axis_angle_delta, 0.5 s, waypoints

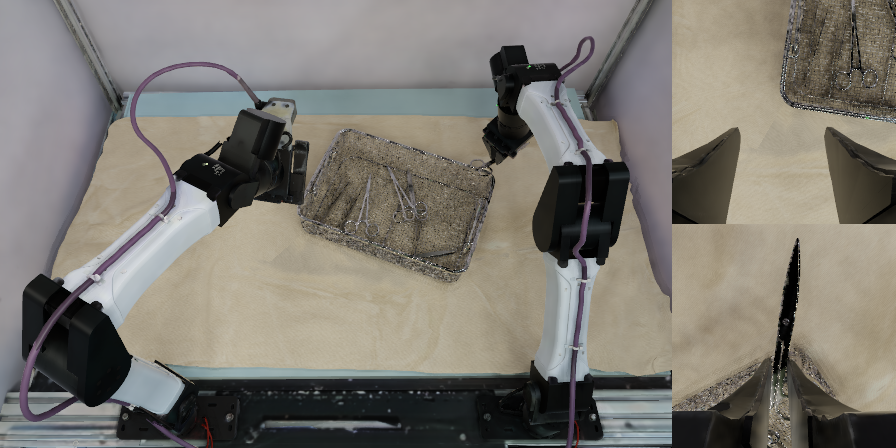R 488 -292 99, 27 -28 -92, -80 -60 -5, 11. L 347 128 201, 69 -21 -69, -23 -97 7, 61. Camera -174 27 934, 52 1 -86, 0 -100 -1

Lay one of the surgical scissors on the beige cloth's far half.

right position: 2.2 -9.5 1.9; rotation: -0.11 -0.05 0.99 34.4; gripper: 0.0
left position: 3.8 -4.5 -3.8; rotation: 0.67 0.60 -0.43 15.9; gripper: 4.7
